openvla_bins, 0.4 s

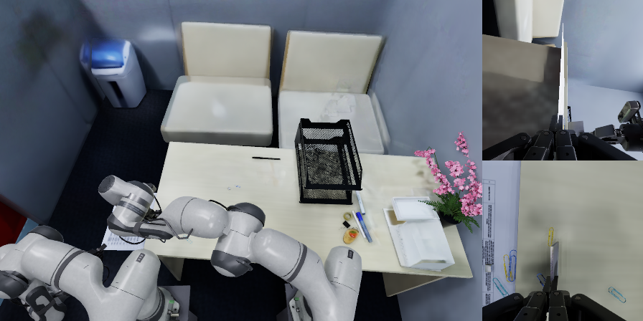R -371 264 1263, 25 52 82, 97 -15 -20, 3. L -618 390 1313, 62 -71 33, -19 -55 -82, 2. Camera 1271, 2 -54 -84

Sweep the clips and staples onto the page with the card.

104 128 126 128 112 136 0 128 128 128 128 128 128 0
